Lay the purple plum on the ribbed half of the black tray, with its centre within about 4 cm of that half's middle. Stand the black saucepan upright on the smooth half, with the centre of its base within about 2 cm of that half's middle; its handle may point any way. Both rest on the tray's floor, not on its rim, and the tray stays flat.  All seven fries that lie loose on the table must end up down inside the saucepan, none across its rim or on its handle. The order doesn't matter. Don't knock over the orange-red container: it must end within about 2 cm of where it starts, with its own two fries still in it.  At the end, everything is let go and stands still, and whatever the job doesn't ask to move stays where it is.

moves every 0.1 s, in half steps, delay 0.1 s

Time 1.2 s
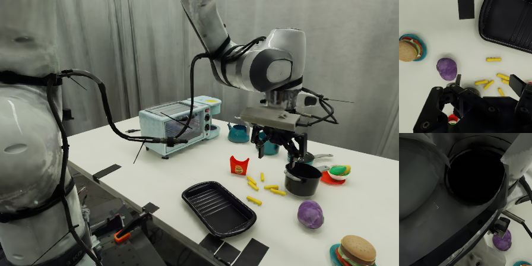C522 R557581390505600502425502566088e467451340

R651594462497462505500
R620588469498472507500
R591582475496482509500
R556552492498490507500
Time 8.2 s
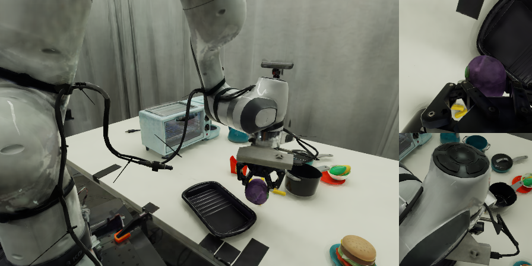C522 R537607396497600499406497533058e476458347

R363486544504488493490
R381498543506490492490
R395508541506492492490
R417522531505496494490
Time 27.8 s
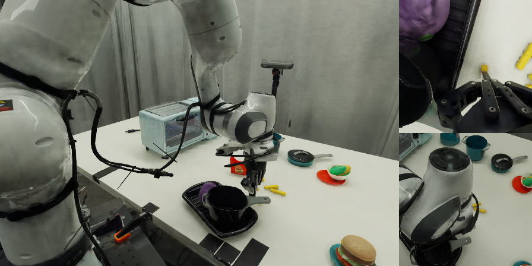C522 R543617405499600498565502576000e480466358

R436334446
R398358415
R373382394
R378428398503500497500
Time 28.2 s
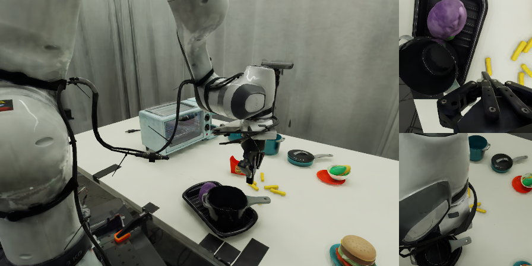C522 R537599400498600498566502575000e469455349

R394460408508498491500
R423508431507498490500
R443546448506498492500
R468564470503498495500
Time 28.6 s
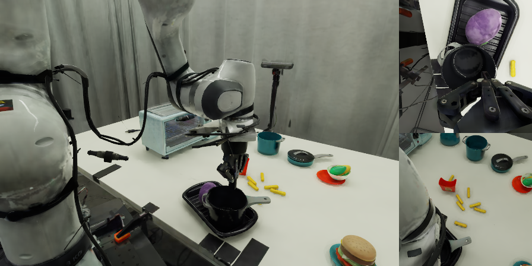C522 R521598386501600500566499575000e459448341

R489570484
R500564492500498500500
R501556496499498502500
R506534498
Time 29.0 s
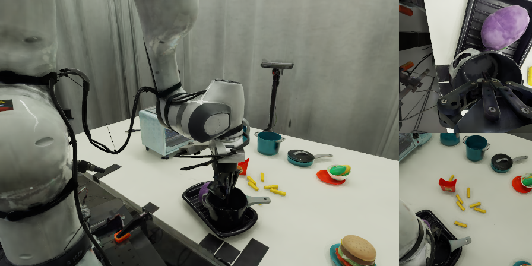C522 R516609383500600500566500575000e463451344

R511512503
R519496509
R522488510
R522486510
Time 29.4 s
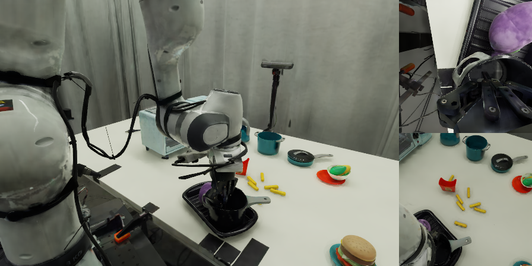C522 R515612382499600499566501575000e466452346

R519488509
R517490508
R509492504
R502494501
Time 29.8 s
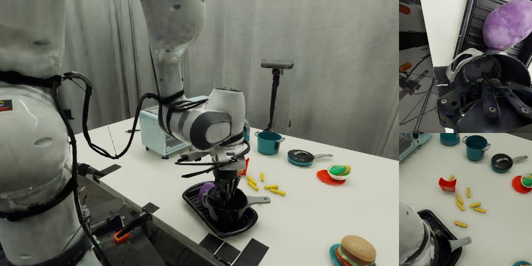C522 R518611383501600500566500575000e466452346

R496496501
R494498502
R494498500
R496498499
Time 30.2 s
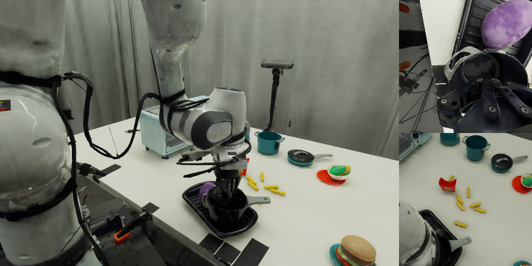C522 R518611384501600500565499576000e466452346

R498498499
hold
hold
hold
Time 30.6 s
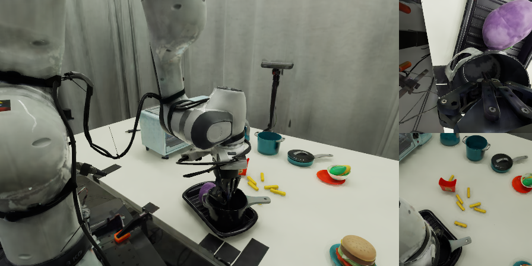C522 R518611383500600500565500576000e466452346

hold
hold
R493470496499502502527
R487444491497502505527
R503402503497498503524
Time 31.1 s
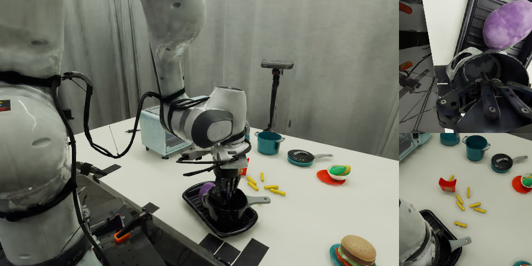C522 R517609383498600499565502576012e463451344

R520372519500496500514
R558390554502490499505
R588424580502484499500
R622482610503480497500
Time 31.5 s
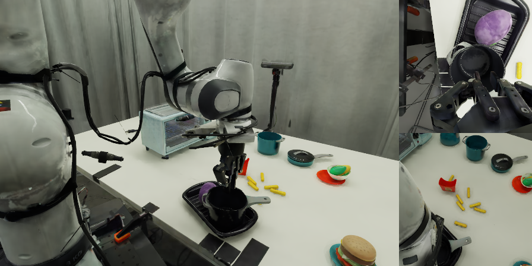C522 R522594387499600499562502578026e457448339

R647534630507480494500
R624598610503482497500
R595648583500484500500
R559666551500488500500
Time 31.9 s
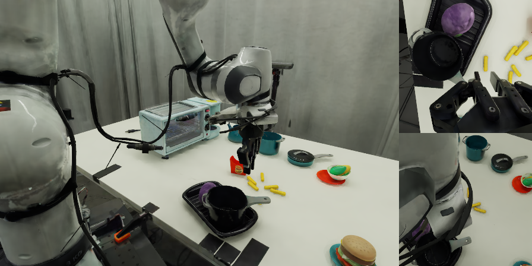C522 R539591401502600501554498584026e464452345

R537664533500494500500
R525632520
R520602517
R514574511501498498500
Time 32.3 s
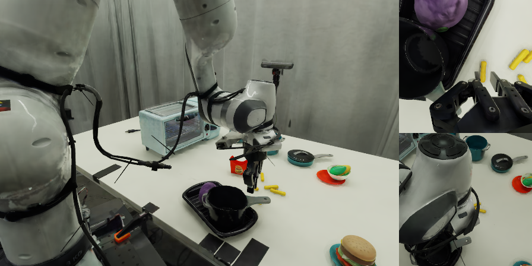C522 R542612405500600500551500586026e478463355

R506558507500498500500
R506542505
R508532506
R509524508
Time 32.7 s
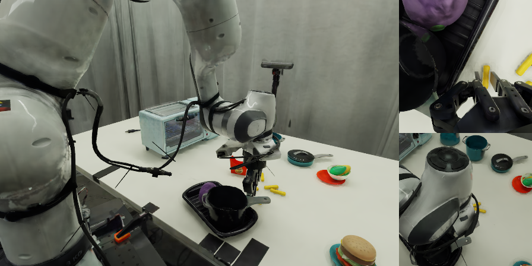C522 R542617405499600499551501586026e481466358

R509522508
R508522506
R508522506
R506522505
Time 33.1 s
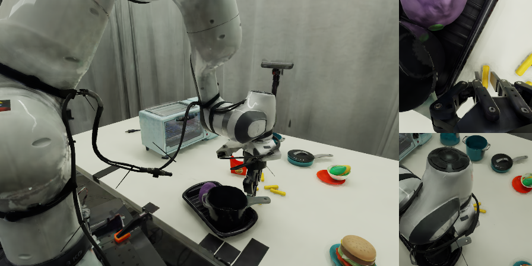C522 R543618405499600499551501586026e482467358

R506516505
R503510503
R502502501
hold
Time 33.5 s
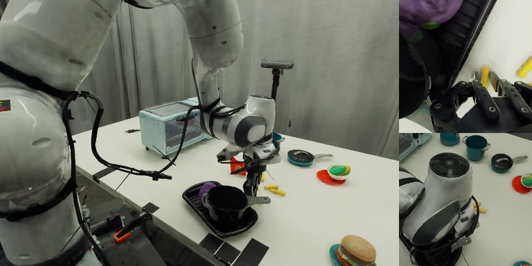C522 R543621406500600500550500586026e483469359

R500494500
R499496498
R498496499
R498496499
R498496499
R498496499
R498496499
R498496499
R498496499500500500473
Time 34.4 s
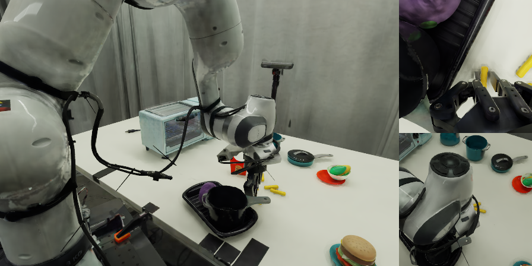C522 R544621406500600500550500586026e483469359

R498496499500500500473
R498496499500500500477
R498496499500500500487
R497498497500500500489
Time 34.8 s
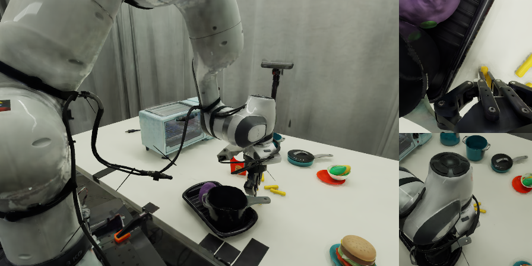C522 R544621406500600500550500586011e483469359

R497498497500500500489
R495500497498500501489
R495500497
R497500497
R497500497
R499500496
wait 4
R494474493499502502490
R488450489497502505490
R483406484
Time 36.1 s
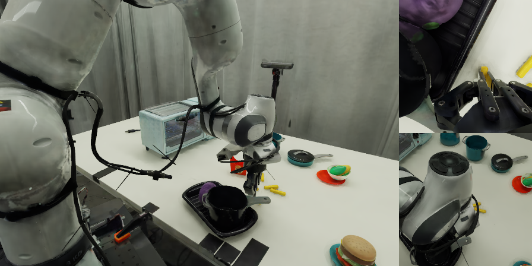C522 R543619405499600499550501586011e481466358

R478370481
R455354461
R431350441
R400386417
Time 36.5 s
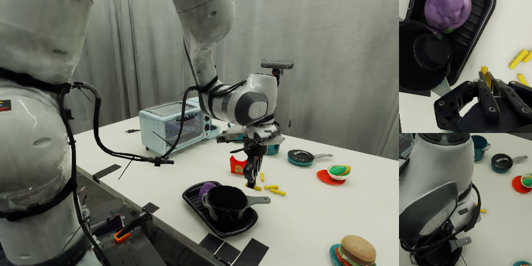C522 R540603403498600498550503586011e473459352

R380422398
R390466403505500494490
R409496416507500490490
R442538444509500489490
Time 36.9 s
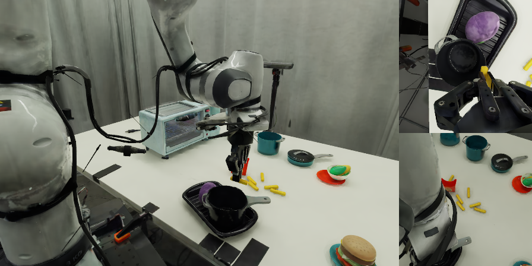C522 R525592390497600498551503586011e458448340

R466572464508498491490
R491588482505498494490
R507596496503498495490
R515588500501500498490
